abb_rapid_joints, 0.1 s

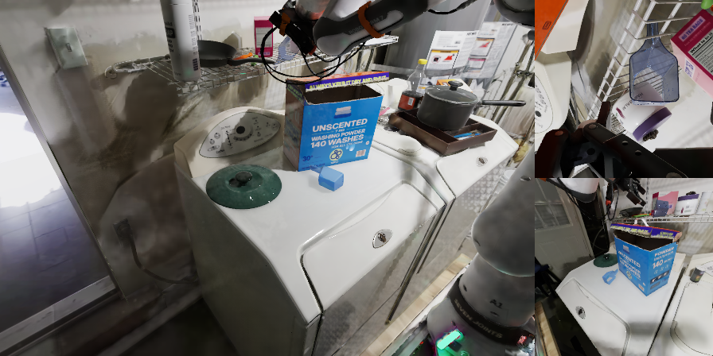R joints -13 7 5 -101 -49 155 102, 762 -142 404, 72 -41 -55, 69 44 57, 88. Camera 6 528 555, 66 -48 -58, -59 -81 1
MoveAbsJ [-13.5,6.7,4.8,-101.3,-49.4,155.4,102.0], vmax, fine, tool0;
g_MoveTo 88.0;

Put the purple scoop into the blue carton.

MoveAbsJ [-12.2,9.4,4.3,-97.5,-53.9,152.6,108.4], vmax, fine, tool0;
